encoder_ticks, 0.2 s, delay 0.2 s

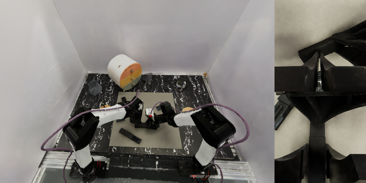R joints 28 103 38 17 -51 -41, 256 -38 25, 1 88 -47, 100 -1 0, 34. L joints -42 107 66 -25 8 -31, 262 9 35, 21 -38 -90, -27 -91 32, 0. Camera -81 8 817, 62 2 -78, -1 -100 -3
2367,3220,2483,2238,1466,1584,34,1565,3264,2799,1768,2142,1700,0

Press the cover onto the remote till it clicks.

2367,3220,2483,2239,1466,1584,18,1581,3214,2849,1650,2120,1726,0
